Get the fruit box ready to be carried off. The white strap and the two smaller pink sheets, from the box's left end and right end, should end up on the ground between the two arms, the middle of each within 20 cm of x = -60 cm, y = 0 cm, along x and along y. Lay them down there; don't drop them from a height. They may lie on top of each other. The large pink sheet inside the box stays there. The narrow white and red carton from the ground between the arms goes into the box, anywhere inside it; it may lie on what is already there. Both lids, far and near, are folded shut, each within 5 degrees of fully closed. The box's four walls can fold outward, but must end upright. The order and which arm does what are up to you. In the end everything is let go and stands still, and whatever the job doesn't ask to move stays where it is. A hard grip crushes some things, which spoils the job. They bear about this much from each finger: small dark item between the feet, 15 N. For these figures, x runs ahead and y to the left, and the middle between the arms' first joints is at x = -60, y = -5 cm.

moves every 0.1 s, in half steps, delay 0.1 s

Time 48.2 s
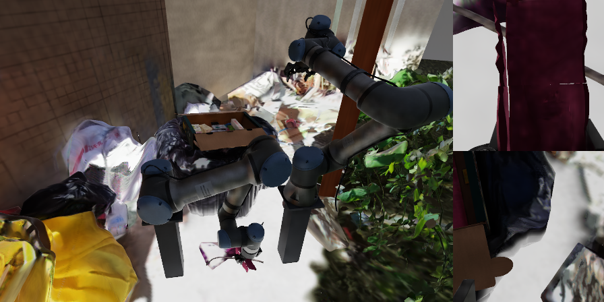C531 R589585561493587549599501512088 L525781445491597525594500534048

L497560497
L497536500
L497516500
hold
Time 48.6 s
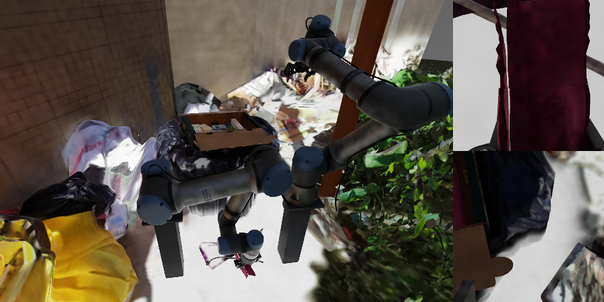C531 R589585561493587549599501512088 L525788445491597525594500534048

hold
hold
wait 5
R495514528501492504460 L500500500499500499527
R489526557504482507460 L500500500499500499527
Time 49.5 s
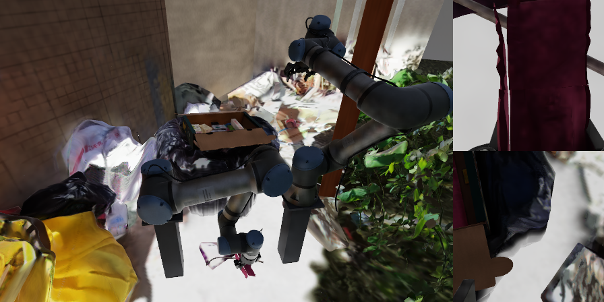C531 R588585562492587549599502513086 L524789445491597524594500534048

R481548599506470511460 L500500500500500500526
R474556621507462515460 L500500500500500500514
R472568638507458518460 L503468500
R473566636507458518460 L503436500
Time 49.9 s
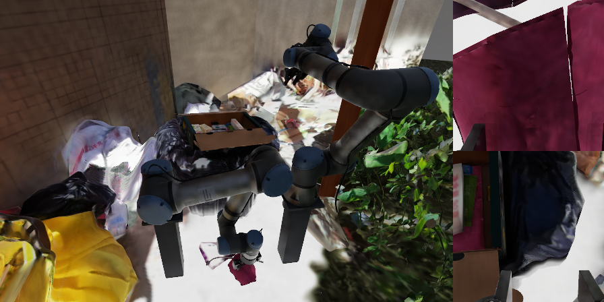C531 R584595583473583549593510535028 L524788445491597524594500534075

R473566636509458517473 L501400504
R473564639509458517489 L500388506501500501500
R472564638509458517500 L500378514503502500500
R472564638507458518500 L497378520504504501500
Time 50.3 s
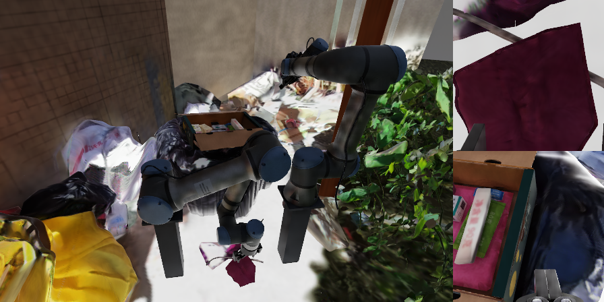C531 R579607608452576543579517559001 L524768446491597525594500534075

R472564638507458518500 L495370534506508500500
R473566639509458517500 L493360544507510501500
R475566637509458517500 L491354555510512501500
R473566636509458517500 L489354562511514503500
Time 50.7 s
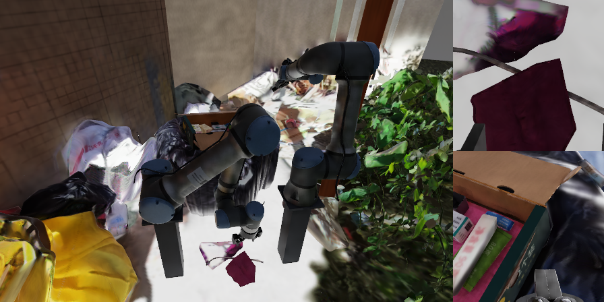C531 R573618634433568531558521579001 L523743453492595529596500528075

R469568632507458518500 L488356567511514503500
R463574629507458518500 L489356568511514503500
R457578609504466516500 L488360575516512504500
R453578594504472513500 L487366582517512505500
